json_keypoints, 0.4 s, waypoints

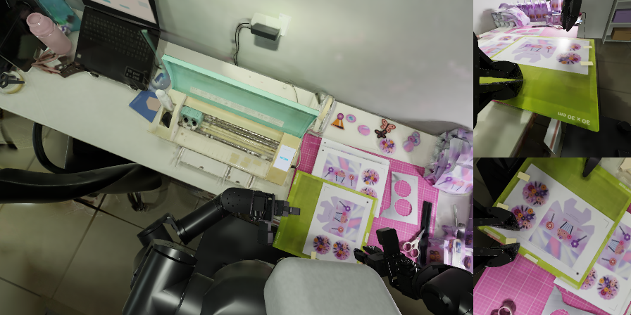R 233 -332 57, 17 11 -98, 57 -82 1, 26. L 281 -77 17, 17 -69 -70, -16 68 -71, 0. Camera 167 146 1051, 22 8 -97, 36 -93 0
{"right": {"points": [211.9, -344.5, 174.9, 219.8, -312.9, 57.2, 245.9, -350.5, 57.7]}, "left": {"points": [260.6, 5.8, 100.9, 279.6, -70.6, 9.8, 282.8, -84.2, 24.1]}}

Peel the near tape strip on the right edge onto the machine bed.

{"right": {"points": [196.7, -367.9, 166.8, 205.4, -337.9, 48.7, 229.8, -376.7, 49.5]}, "left": {"points": [260.6, 5.8, 100.8, 279.6, -70.6, 9.7, 282.8, -84.2, 24.0]}}
